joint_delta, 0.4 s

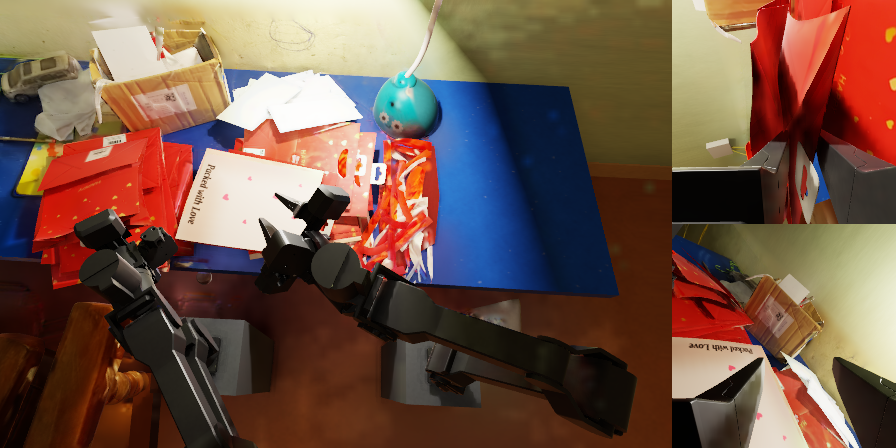R joints 68 62 38 13 24 -31, 203 81 258, 71 68 -17, 64 -51 58, 45. L joints 38 21 10 -7 1 96, 200 386 144, 76 57 -31, -31 -10 -95, 17. Camera -42 -23 872, 35 1 -94, 5 -100 0

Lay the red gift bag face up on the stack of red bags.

R500500500500500500499 L505479471470501469520
